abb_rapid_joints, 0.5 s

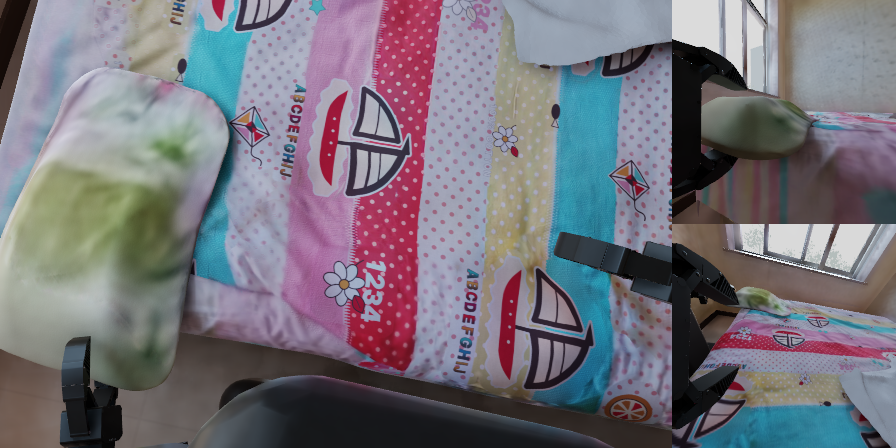R joints 17 -58 -4 -112 -104 58 3, 318 -213 205, 27 75 -60, 9 -64 -76, 94. L joints 45 17 -8 -74 -59 10 66, 134 364 46, 97 25 -4, -4 0 -100, 84. Camera 149 27 929, 21 3 -98, 15 -99 0
T_ROB_R: MoveAbsJ [17.5,-58.4,-4.0,-111.5,-104.3,58.2,2.6], vmax, fine, tool0;
T_ROB_R: g_MoveTo 94.2;
T_ROB_L: MoveAbsJ [44.6,17.1,-8.1,-74.4,-58.6,9.8,66.2], vmax, fine, tool0;
T_ROB_L: g_MoveTo 83.7;

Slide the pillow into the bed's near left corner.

T_ROB_R: g_MoveTo 94.3;
T_ROB_L: MoveAbsJ [46.8,16.3,-8.6,-73.3,-58.7,9.4,69.7], vmax, fine, tool0;
T_ROB_L: g_MoveTo 85.1;
